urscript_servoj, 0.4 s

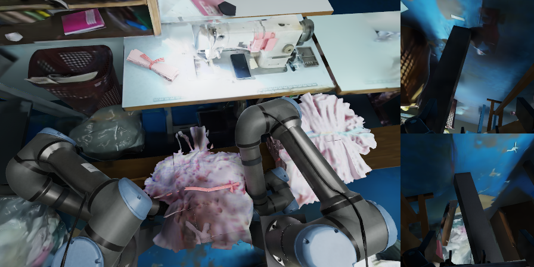R joints -74 -191 -130 43 142 97, 155 -163 -289, -31 73 -61, -95 -19 25, 88. L joints -34 -197 -117 -183 -71 143, 119 71 -295, -11 -75 -65, 97 6 -24, 87. Camera 95 22 792, 38 -4 -92, -4 -100 3
servoj([-1.2896, -3.3401, -2.2737, 0.7510, 2.4741, 1.6917]) # right
rq_move(0) # right
servoj([-0.6003, -3.4349, -2.0339, -3.1942, -1.2356, 2.5022]) # left
rq_move(2) # left

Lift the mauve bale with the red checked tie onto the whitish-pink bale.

servoj([-1.2900, -3.3360, -2.2801, 0.7581, 2.4782, 1.6880]) # right
servoj([-0.5926, -3.4313, -2.0450, -3.1856, -1.2359, 2.5133]) # left
rq_move(1) # left
